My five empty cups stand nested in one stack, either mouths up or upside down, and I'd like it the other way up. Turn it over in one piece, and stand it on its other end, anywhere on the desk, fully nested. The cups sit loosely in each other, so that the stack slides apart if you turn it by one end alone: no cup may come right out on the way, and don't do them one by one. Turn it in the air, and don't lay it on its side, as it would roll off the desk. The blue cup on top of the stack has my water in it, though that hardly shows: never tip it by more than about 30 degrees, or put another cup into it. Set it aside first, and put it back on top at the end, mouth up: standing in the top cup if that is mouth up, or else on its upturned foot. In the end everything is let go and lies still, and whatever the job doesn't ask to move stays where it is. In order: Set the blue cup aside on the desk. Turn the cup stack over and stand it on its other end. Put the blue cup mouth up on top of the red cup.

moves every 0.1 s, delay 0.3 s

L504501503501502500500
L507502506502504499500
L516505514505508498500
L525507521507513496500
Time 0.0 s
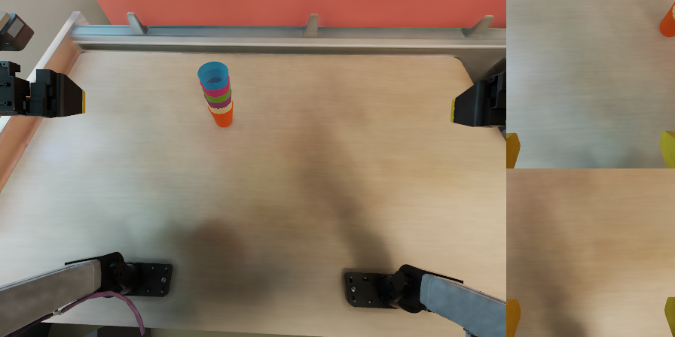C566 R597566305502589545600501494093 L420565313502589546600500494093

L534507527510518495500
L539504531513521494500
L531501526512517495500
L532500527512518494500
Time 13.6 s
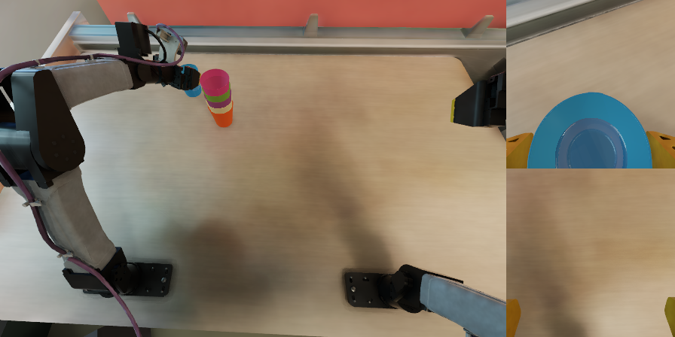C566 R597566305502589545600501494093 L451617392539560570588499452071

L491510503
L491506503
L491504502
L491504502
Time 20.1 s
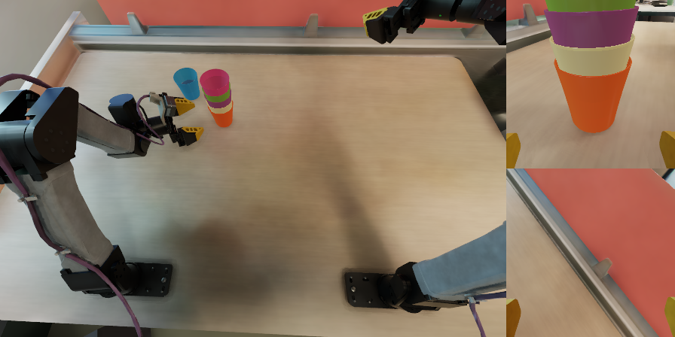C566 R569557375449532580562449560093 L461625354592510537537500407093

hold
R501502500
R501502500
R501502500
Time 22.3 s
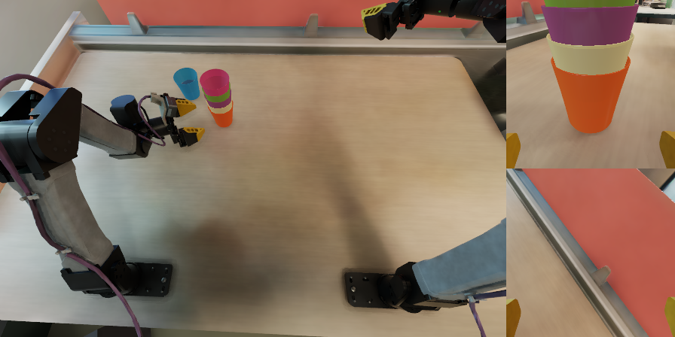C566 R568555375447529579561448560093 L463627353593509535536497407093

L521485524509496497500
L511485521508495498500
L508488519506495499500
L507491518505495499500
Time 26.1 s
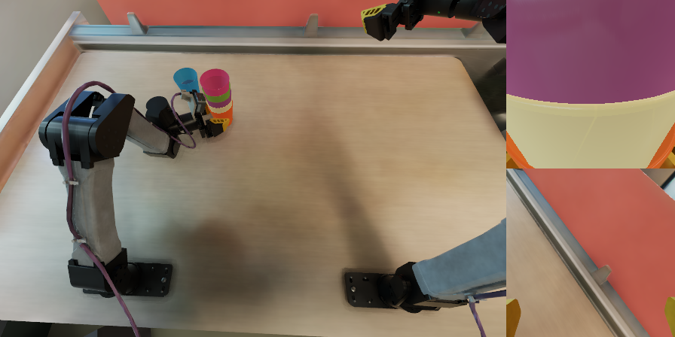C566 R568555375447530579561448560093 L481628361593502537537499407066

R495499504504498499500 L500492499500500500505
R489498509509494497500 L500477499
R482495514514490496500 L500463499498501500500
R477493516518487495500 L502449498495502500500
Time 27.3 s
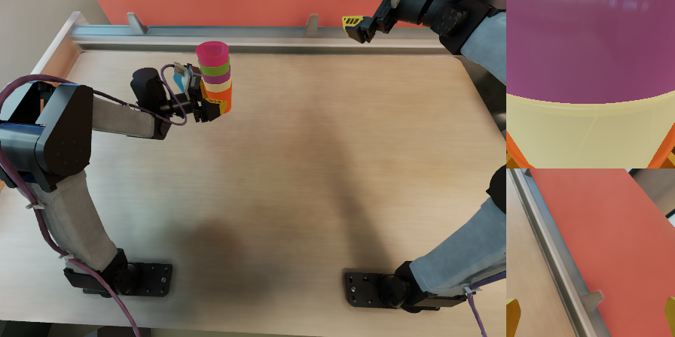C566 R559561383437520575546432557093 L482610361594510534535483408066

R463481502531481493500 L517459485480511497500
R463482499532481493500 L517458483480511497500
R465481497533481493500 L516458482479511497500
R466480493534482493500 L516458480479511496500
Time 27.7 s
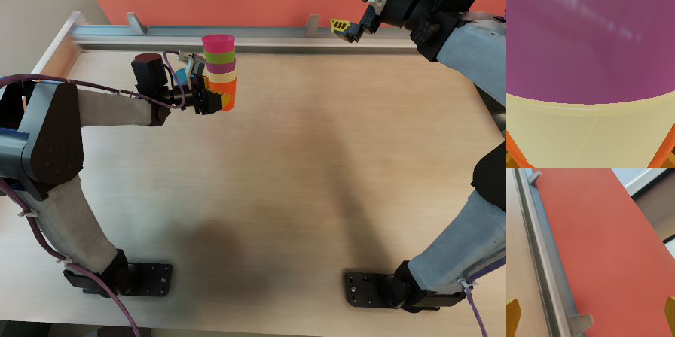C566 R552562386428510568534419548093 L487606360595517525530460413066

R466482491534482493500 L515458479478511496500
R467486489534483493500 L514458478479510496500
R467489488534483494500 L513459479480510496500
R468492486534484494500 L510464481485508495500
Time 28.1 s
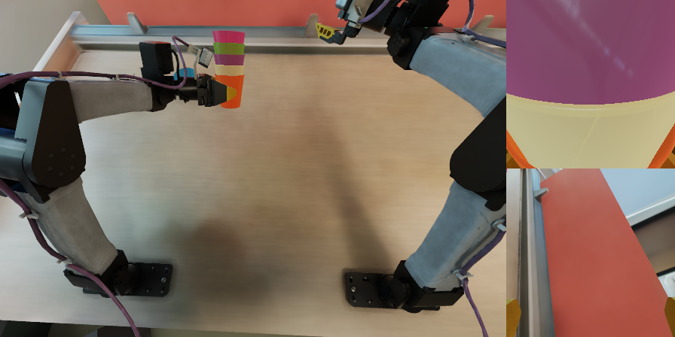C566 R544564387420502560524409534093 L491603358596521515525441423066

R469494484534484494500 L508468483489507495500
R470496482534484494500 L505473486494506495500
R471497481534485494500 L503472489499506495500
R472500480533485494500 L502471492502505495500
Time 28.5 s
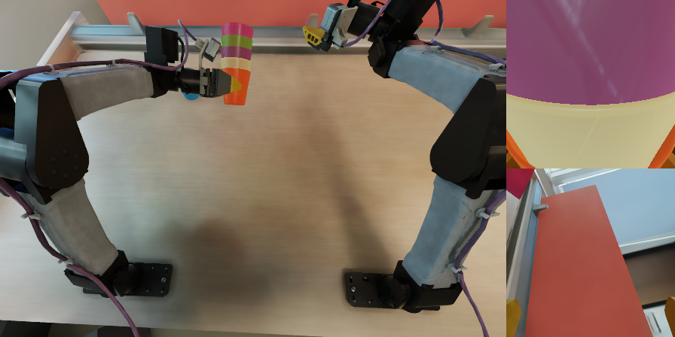C566 R535567385411493546514401510093 L495599355597523506522425437066

R473503479533486495500 L502471493504505495500
R474506478533486495500 L502472493505505495500
R475509477533487495500 L502472494505505495500
R476511476532487495500 L502474494506504495500
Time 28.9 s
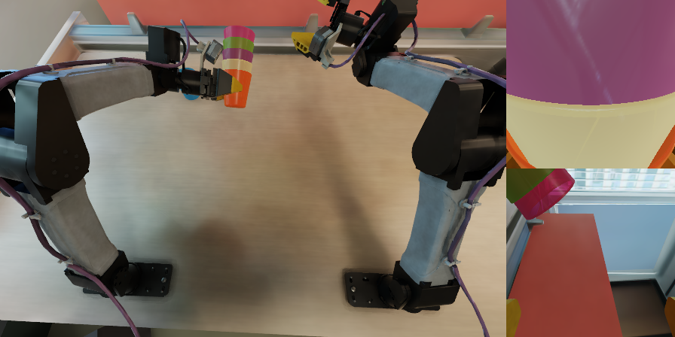C566 R529570382406488533509401489093 L495599354597524504522422441066

R479510477529488496500 L501479495505503496500
R482507481525490497500 L500484496504502497500
R485505483522492498500 L500488498504501498500
R488503486519493498500 L500493499503500499500
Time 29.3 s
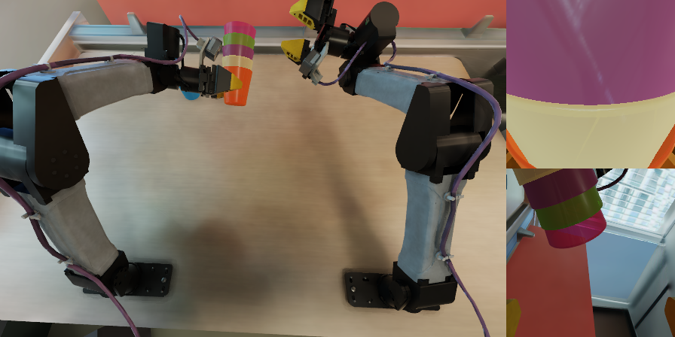C566 R522576376402486517507407463093 L495595353598521501517422440066

R489503488516494498500 L500498501
R490503490514495499500
R490504491512495499500 L500503501
R491503493509496499500 L500504501
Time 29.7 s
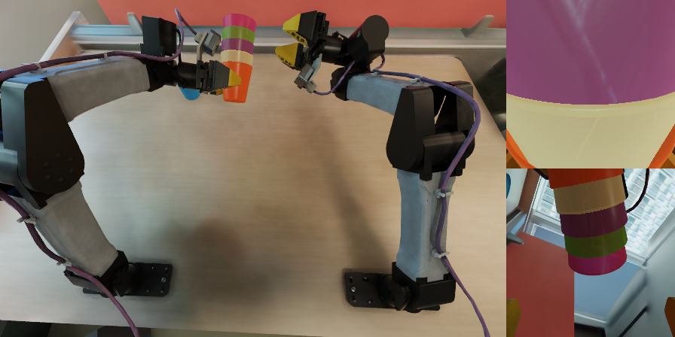C566 R520579373401486510507414450093 L495591352598519500515423438066

R490503493509496499500 L500505500
R490503493509496499500 L500505500
R491504494508496499500 L500505500
R492503496506497499500 L500505499
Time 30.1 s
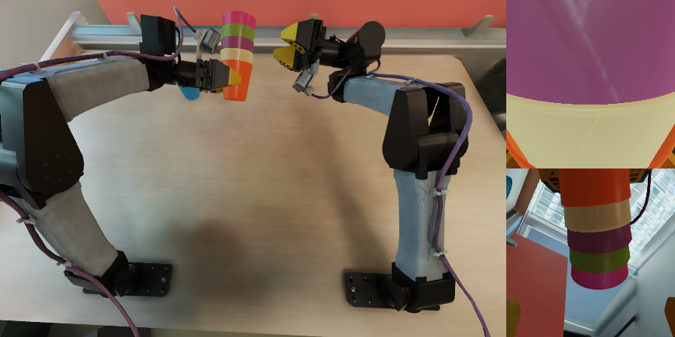C566 R518580371401487506508418443093 L495590352598518500514424436066

R493501497504497500500 L500505499
R494499498504498500500 L500504500
R494499498503498500500 L500502501
R494500498
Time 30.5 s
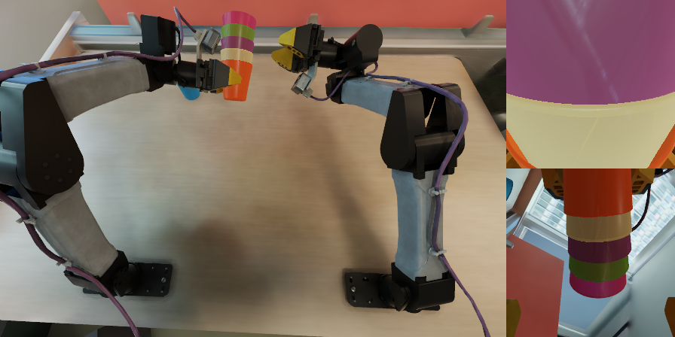C566 R518581370401487503508421439093 L495591352598518500514424437066

R495500498
R496500499
hold
hold
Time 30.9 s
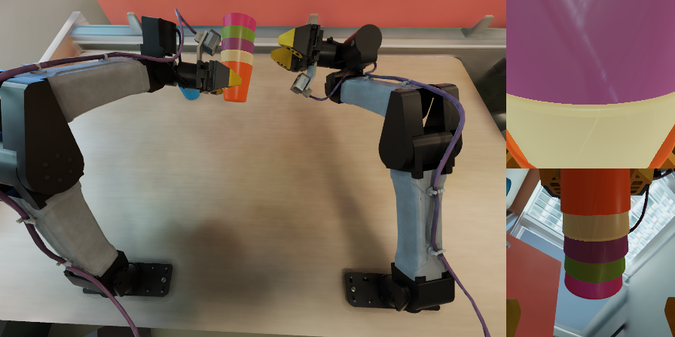C566 R517581369401487502509422437093 L496591352598518500515423437066

hold
hold
R496499501499500501500
R491498502
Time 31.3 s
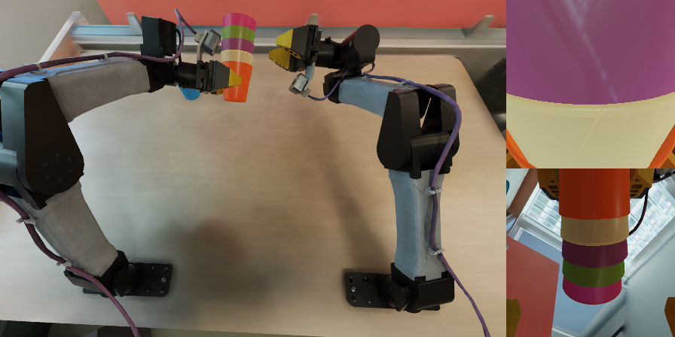C566 R516581369401487501509423437093 L495591352598519501515424437066

R479495503497500503500
R469492504495501505500
R463491505494502505500
R465492508492503505500
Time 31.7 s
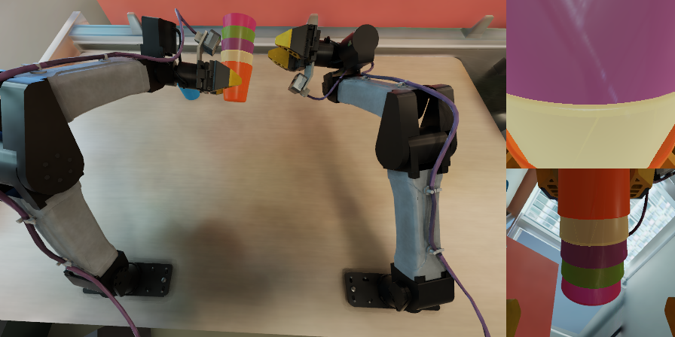C566 R515581369401487500510424436093 L495591352598519501515424437066

R472494511492504504500
R485497514493506503500
R490499514493506502500
R490499513494506501500
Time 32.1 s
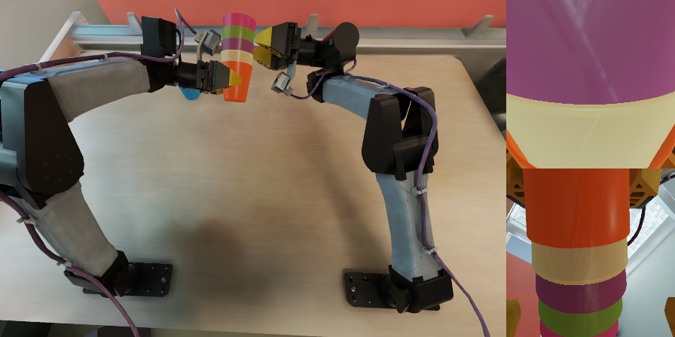C566 R503578367401484496515424436093 L495591352598519501515424437066

R488498512495505501500
R487498509496504501500
R488499509496504501500
R491501509496504501500
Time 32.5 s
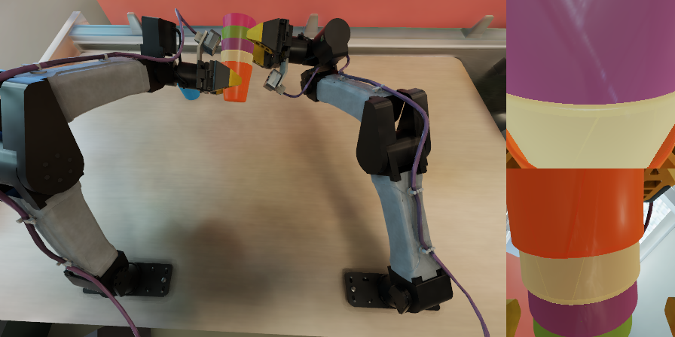C566 R499577368402482498515423438093 L495591352598519501515424437066

R492501509496504501500
R492500509496504501500
R492500508497504501500
R494500508497504501500
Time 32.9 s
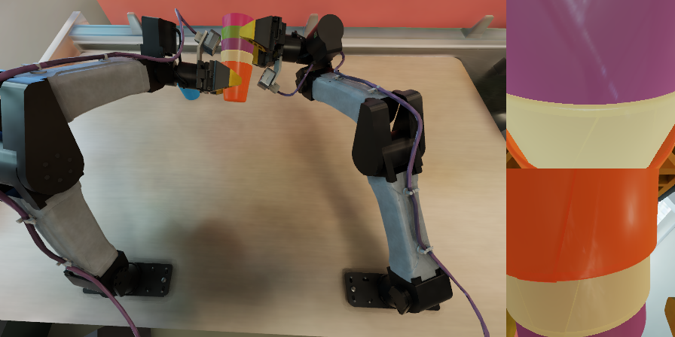C566 R495576368402482498515423438093 L495591352598519501515424437066

R496501508497504501500
R498501508497504501500
R499502508497504501500
R500501508497504501500
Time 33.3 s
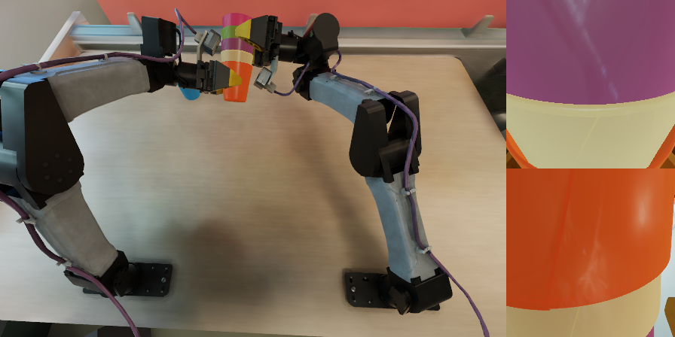C566 R493576368402482498516423439093 L495591352598519501515424437066

R500501508497504501500
R500501507497503500500
R500501505498502500500
R500501502
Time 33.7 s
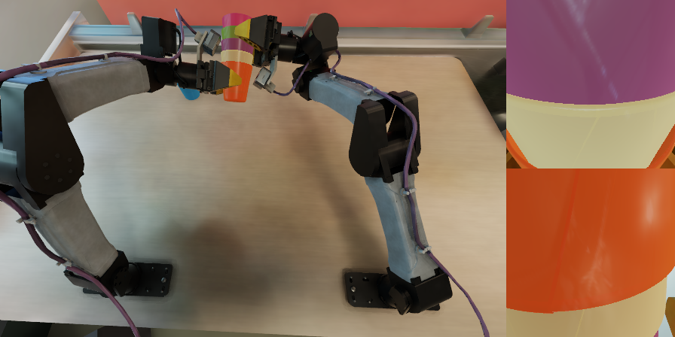C566 R493576369402482499515422439093 L495591352598519501515424437066

hold
hold
hold
R500500499500500500495
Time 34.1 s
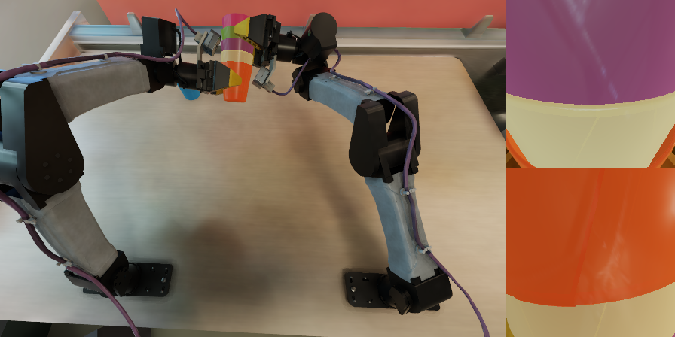C566 R493577371402482502514420441093 L495592352598519501515423438066

R500500499500500500495
R500500499500500500490
R500500499500500500490
R500500499500500500490
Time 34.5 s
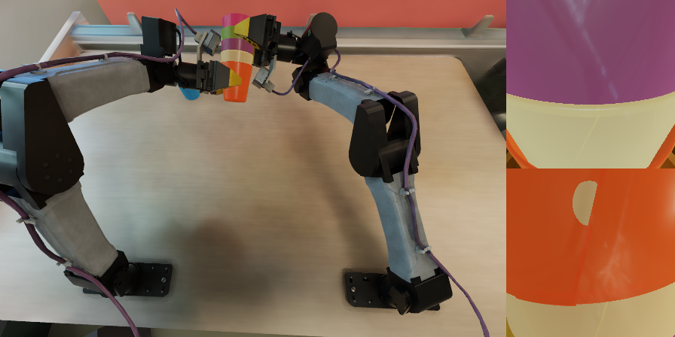C566 R493577371402482502514420441089 L495591352598519501515423438066

R500500499500500500490
R500500499500500500490
R500500499500500500490
R500500499500500500490
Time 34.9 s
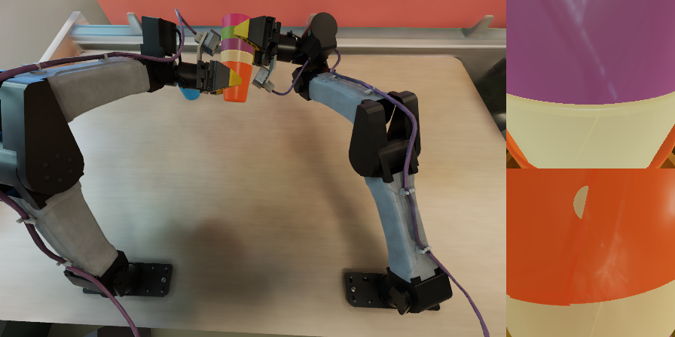C566 R493577371402482502513420441076 L495592352598519501516423438066

R500499498500499500490
R500499498500499500495
R500499498501499500495
R500500498498499500495 L500498499498501500500
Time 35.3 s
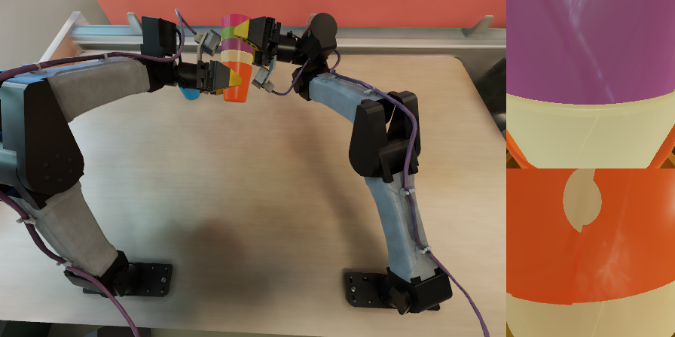C566 R493577371402482503513420441073 L495592352598520501516423438066

R499500499496498500505 L500498498496500500500
R499502500490497500500 L501496497490499499500
R498504501485496499500 L501494497485498499500
R498507502479495499500 L501493496479496499500
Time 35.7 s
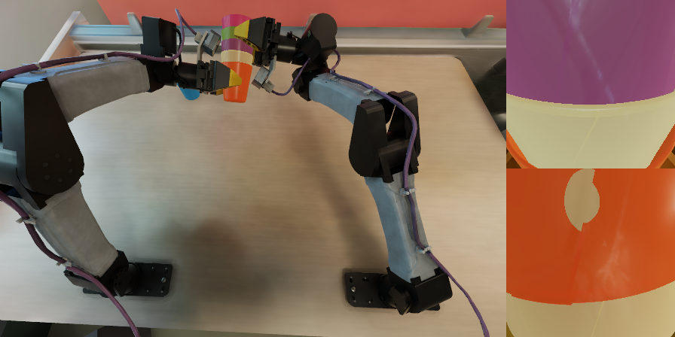C566 R493577371402481503513420442072 L495592352598520501516423439066

R497509503475494499500 L501492496476495500500
R497510503473493499500 L501491497473494501500
R497509502473493500500 L501490497473493501500
R496507500473492500500 L501488498472492502500
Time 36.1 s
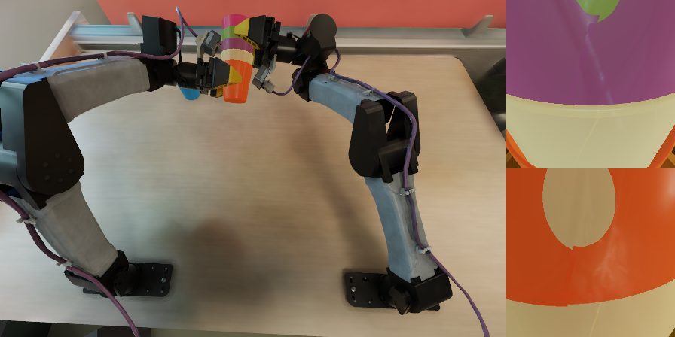C566 R493578372402482504514413452073 L496591351598518498515415450066

R496504499473492500500 L501486498472492502500
R495503497474492500500 L501485499473492502500
R495503496474492500500 L500485500473492502500
R495503496474492500500 L500485501472492502500
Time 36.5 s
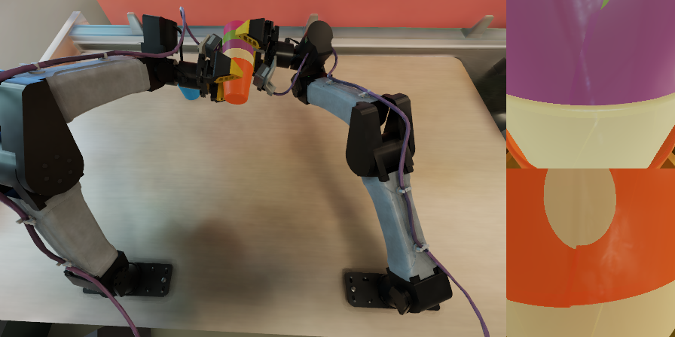C566 R493583373402483505516404478073 L496589350598517497516405475066

R495505495474492500500 L500487501472492502500
R494506494474491500500 L500489502471492502500
R494507493473491500500 L499490502470491502500
R493507492473491500500 L499490503470491503500
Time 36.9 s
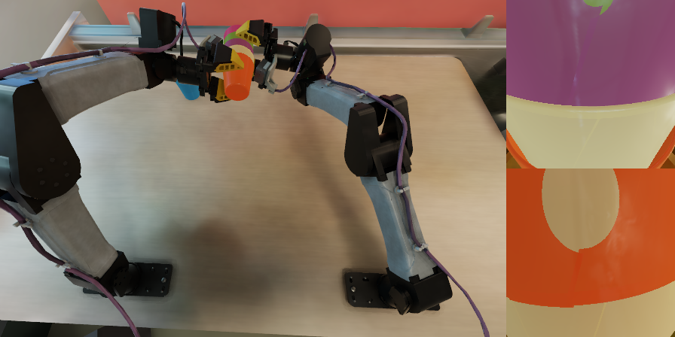C566 R493585374402483505517402506073 L497585350599516497516401503066

R494506491474491500500 L500490503470492502500
R495505490474492500500 L500490504470492503500
R495506489474492500500 L500493504469492503500
R495505488476492500500 L499495504470492503500
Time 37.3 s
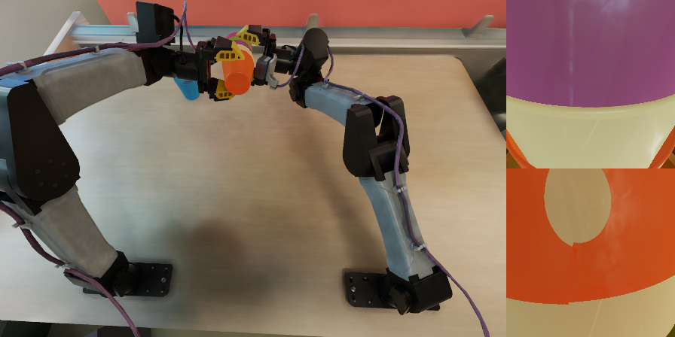C566 R492588374401484505517407533073 L498582351599515497516405528066

R496500488479492500500 L500494505472492502500
R497496490484493500500 L500495505478493502500
R498493490489494501500 L500496505483494502500
R499490491495496501500 L500498504489495502527
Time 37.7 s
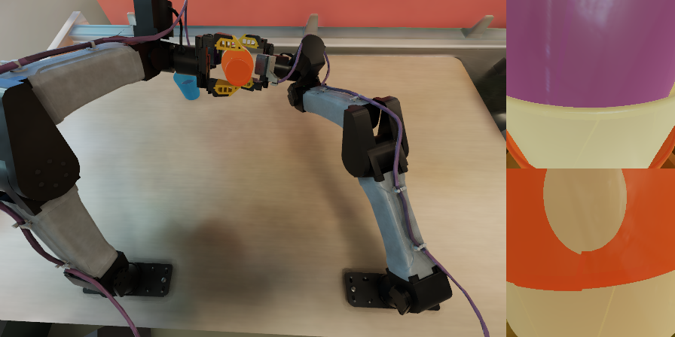C566 R491593372401486504514420558073 L498580351599516498515417553066

R499489492499496501500 L500501504493496502527
R499487493501497501500 L499503503495496502516
R500481494503497502500 L499504503496496502500
R501482495504497502500 L499505503497497502500
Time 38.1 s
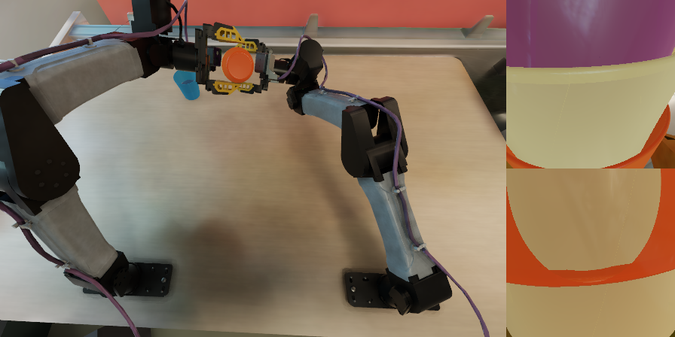C566 R490595371401486504513427567073 L498578352599515498513423563084

R501482496504498502500 L499505502498497503500
R501483497504499501500 L493504502498497502500
R501484498504499501500 L487502501498498502500
R500485499504500501500 L472499499500499502500
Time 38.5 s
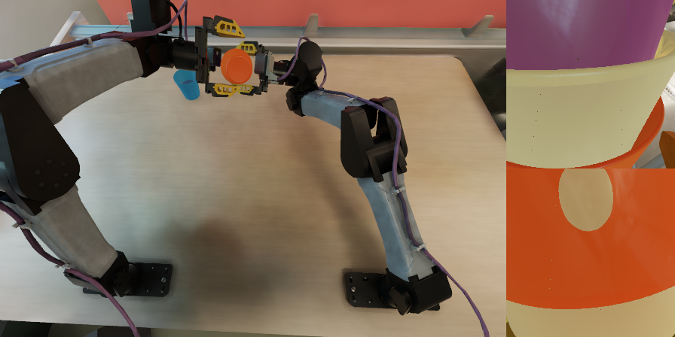C566 R490595370401486502512428569073 L498578352599516499513425565092

R501485500504500501500 L460496498502499502500
R501489500 L461494499503499501500
R502493500500501501500 L459494496506500502500
R503497501497502500500 L460495491509501503500
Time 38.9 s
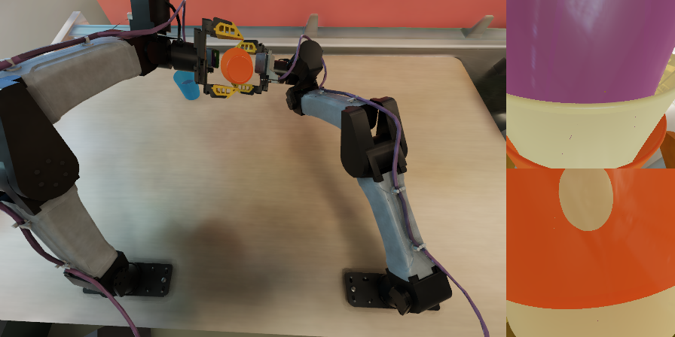C566 R490594370401486501511427568073 L495578353598518500514426565092

R503499501496502500500 L468495490508502502500
R505508502489503499500 L467502492510501504500
R508518504482505498500 L468508494513501506500
R511527505475507498500 L472513498517501508500
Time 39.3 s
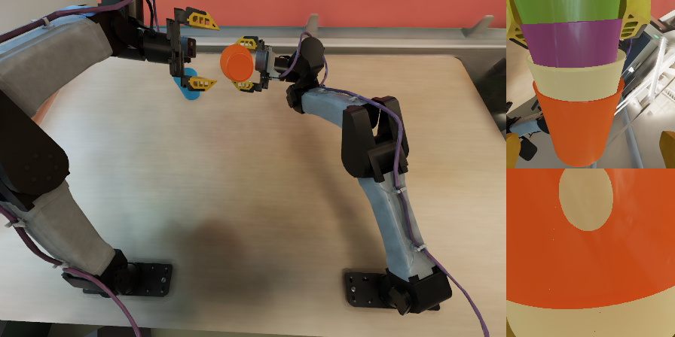C566 R490591369401485500511426566073 L483574355597522506514420558092

R513530508472510498500 L475519503519500511500
R515530510470511498500 L479525506520500512500
R516528510470512498500 L482527508521500513500
R517529509469513498500 L481528509521500514500
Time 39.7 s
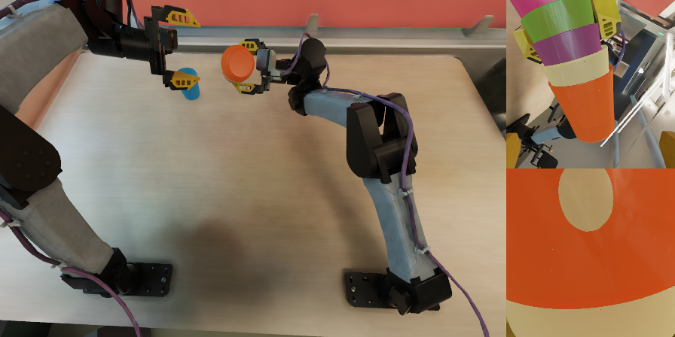C566 R491593367401487503511435575073 L474574354596526510519412544092

R519531509468513497500 L480529510522500515500
R521533510468514497500 L479527511523500515500
R523536510468514497500 L478525511524500516500
R525538508468514497500 L478523511525500516500
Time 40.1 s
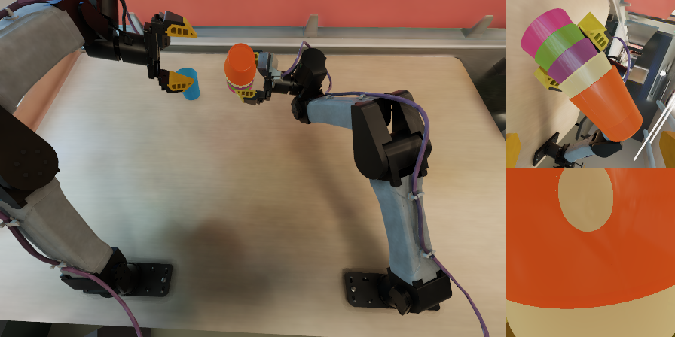C566 R493599366401491512515455588073 L470579357592535516530408526092

R525539506468514496500 L478519511526501517500
R524541505472513497500 L477516512527501517500
R522543503475512497500 L477515512527501518500
R518547503482510497500 L476516512527501518500
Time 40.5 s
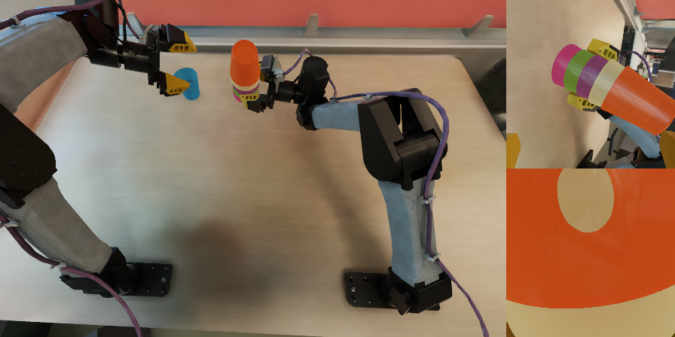C566 R497606366403498523523481596073 L466588360587544524543410509092

R516551503487508498500 L476516512526501519500
R513548504492506498500 L475516513526502520500
R512552503494505498500 L474516513525502520500
R512554502494504498500 L474516513525502521500
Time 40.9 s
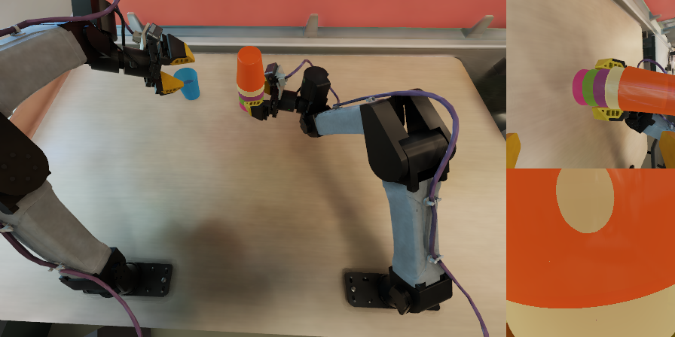C566 R500614366405505530530500595073 L461593364580550534557418489092

R512552501494503498500 L473516512525502521500
R512543501495503498500 L473515512525502522500
R511535501497503498500 L473514512524501523500
R511532502498503498500 L472513513524501523500
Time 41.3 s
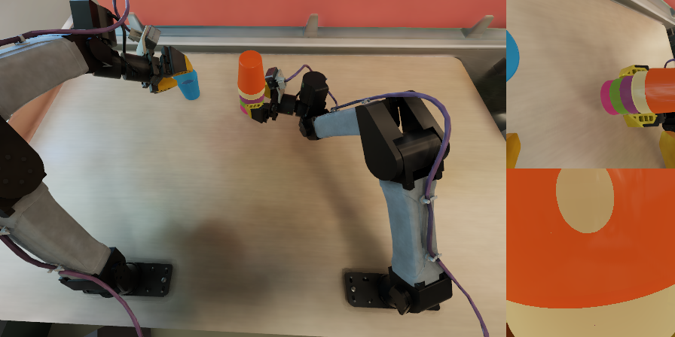C566 R501619366405506532532503595073 L456599367571556543569433472092

R511532501497503498500 L471513513523501524500
R511532501497503498500 L471512513522501523500
R511532501497503498500 L473511511520501522500
R510531501497503498500 L476507509518501519500
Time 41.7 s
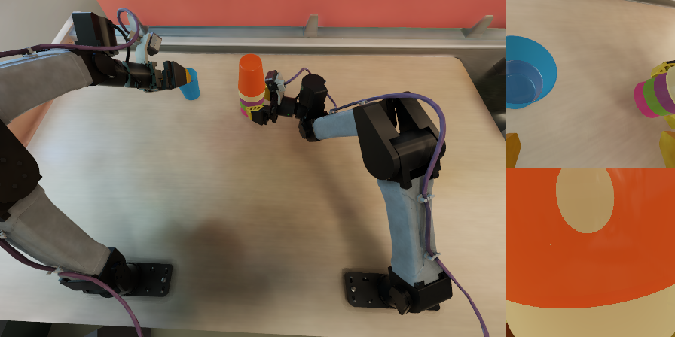C566 R501620366405507532532504595073 L451605370561559553579454460092

R507526499497502498500 L479504508515501517500
R503514498 L480501507513500515500
L481501506512500513500
R498495500 L482503503511500512500
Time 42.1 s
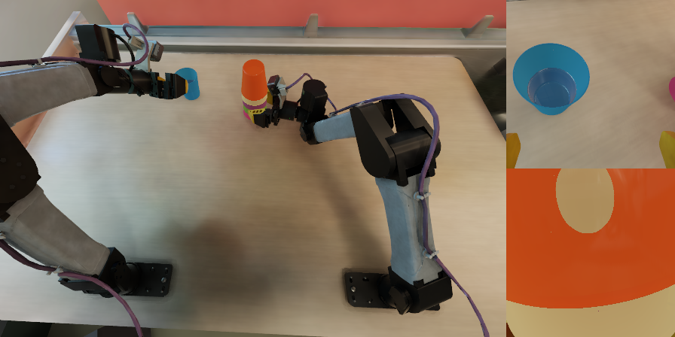C566 R503626367406509534534506594073 L446610372551561561585475453092

R498495500 L484503502509500510500
R498496500 L485502502508500509500
R498496500 L485500503508499509500
R499496500 L486500501507499508500
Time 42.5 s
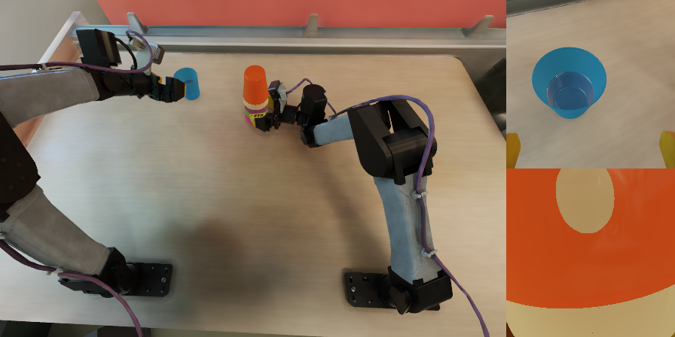C566 R504629366407510534535506593073 L443612374546560565586488451092

R498496500 L488500500505499506500
R499496500 L489499499504499504500
R499496500 L490498499503500504500
R499496500 L491498498503500503500
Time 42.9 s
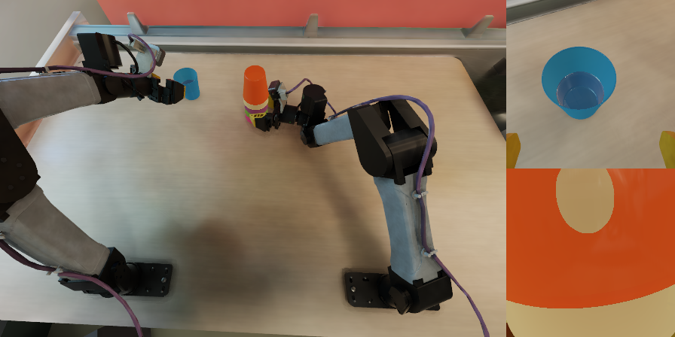C566 R504629366407510534535506594073 L442613375543560568587495450092

R499497500 L491499498503499503500
R499497500 L492499498502499502500
R500497501 L495498500
R500497501 L498498501
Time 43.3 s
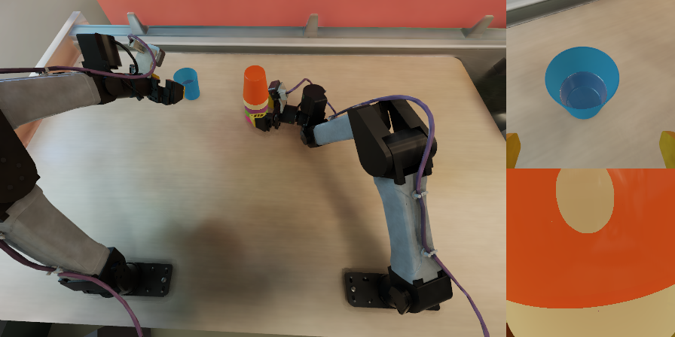C566 R504629366407510534535506594073 L441613375542559569587497450092

R500497501
R499497501
R499497501
R500497501
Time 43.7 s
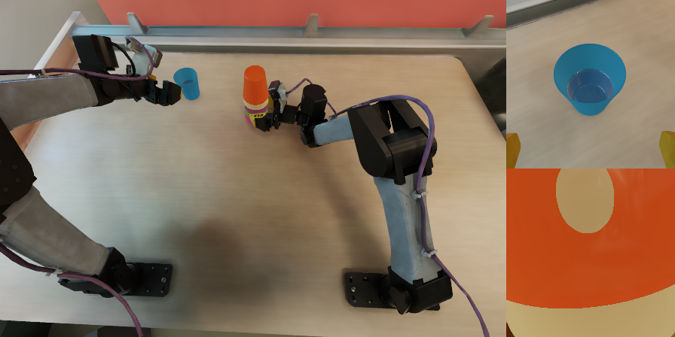C566 R504629366407510534535506594073 L439612375540559570587499451092

R500497501
R500497501
R499497501
R500497501
R500497501
R500498500
R499498500
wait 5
R501501499
R502504498
R502506497
R502508496
R501511496
R502513496
R502516496
R502518496
R502521495
R502524495
R502528495
R502531495
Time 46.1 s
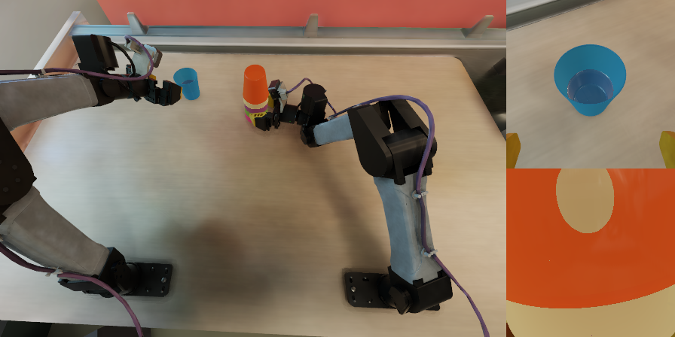C566 R504629367407509534535505594073 L439612375540559570587499451092

R502532495
R502530495
R502527496
R502525496
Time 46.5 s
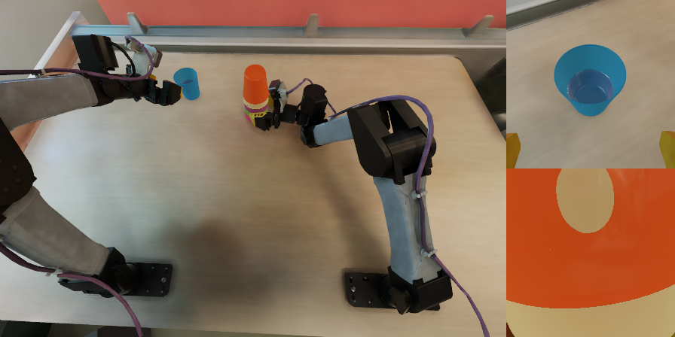C566 R504629367406508535535503594073 L439612375540559570587499451092

R501523496
R501522496496500499500
R500500500500500500500
R500500500500500500500
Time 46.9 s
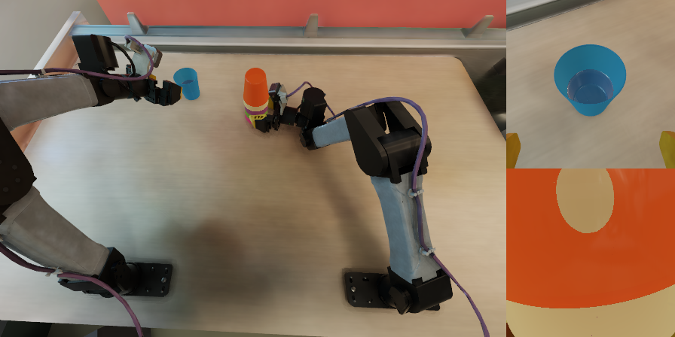C566 R504630366406506535535502594073 L439612375540559570587499451092

hold
hold
R500501500499500500521
R500501500499500500521
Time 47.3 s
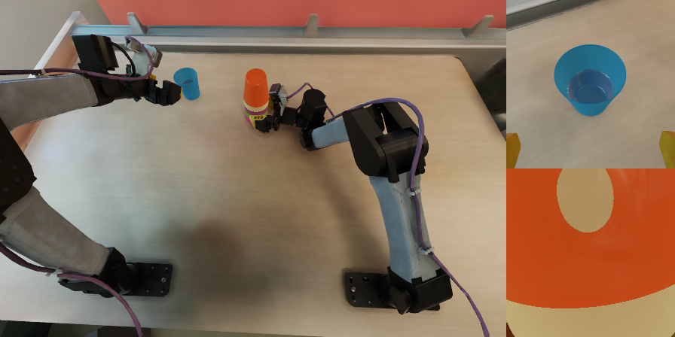C566 R504630366406505535535500594073 L439612375540559570587499451092

R500500500500500500513
R500498500
R500498500
R500498500
